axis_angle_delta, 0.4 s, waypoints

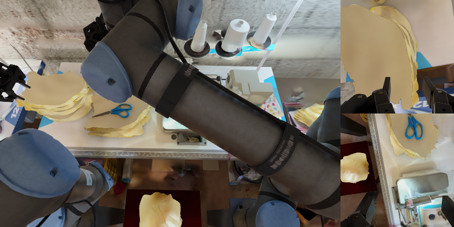R 369 84 382, 1 0 -100, 99 -13 1, 87. L 424 550 212, 17 -5 -98, -96 24 -18, 45. Camera 12 -15 866, 45 0 -89, 2 -100 1

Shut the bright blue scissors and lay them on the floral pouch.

right position: 5.1 11.7 -19.2; rotation: -0.04 0.00 1.00 14.0; gripper: 8.8
left position: 0.0 0.0 0.0; gripper: 4.6
